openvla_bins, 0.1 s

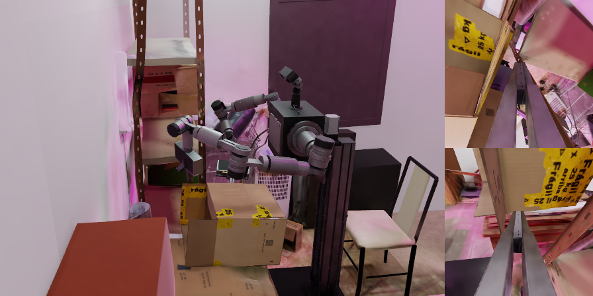R 42 196 1950, -8 66 -75, -99 -11 1, 0. L -142 153 1772, -1 83 55, -55 -47 69, 0. Camera 1033, 0 -94 -34

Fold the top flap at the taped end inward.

128 128 128 128 128 128 0 128 131 125 127 130 128 0
